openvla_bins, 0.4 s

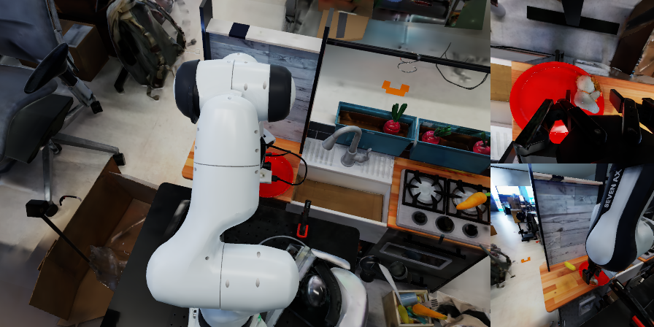R 12 54 1403, 1 53 85, -100 -6 5, 69. Camera 1265, 0 -52 -85

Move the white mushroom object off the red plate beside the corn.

128 128 129 128 128 128 199
